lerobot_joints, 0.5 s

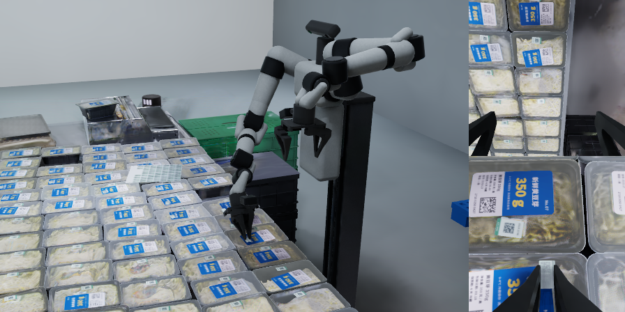R joints -22 -8 -62 -77 -7 41 -36, 376 268 78, 1 64 -76, 100 0 1, 12. L joints -73 108 -62 -110 8 -8 -81, 297 450 397, 3 0 -100, -100 1 -3, 89. Camera 920 1635 878, -32 -88 -34, -94 34 0
{"right_j1.pos": -22.2, "right_j2.pos": -7.7, "right_j3.pos": -62.0, "right_j4.pos": -76.5, "right_j5.pos": -7.2, "right_j6.pos": 41.3, "right_j7.pos": -36.4, "right_grip.pos": 13, "left_j1.pos": -73.5, "left_j2.pos": 108.2, "left_j3.pos": -61.9, "left_j4.pos": -110.3, "left_j5.pos": 8.0, "left_j6.pos": -7.8, "left_j7.pos": -81.0, "left_grip.pos": 99}

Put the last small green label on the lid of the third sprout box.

{"right_j1.pos": -21.8, "right_j2.pos": -8.6, "right_j3.pos": -62.1, "right_j4.pos": -75.3, "right_j5.pos": -7.6, "right_j6.pos": 40.9, "right_j7.pos": -36.2, "right_grip.pos": 11, "left_j1.pos": -73.5, "left_j2.pos": 108.2, "left_j3.pos": -61.9, "left_j4.pos": -110.3, "left_j5.pos": 8.0, "left_j6.pos": -7.8, "left_j7.pos": -81.0, "left_grip.pos": 99}
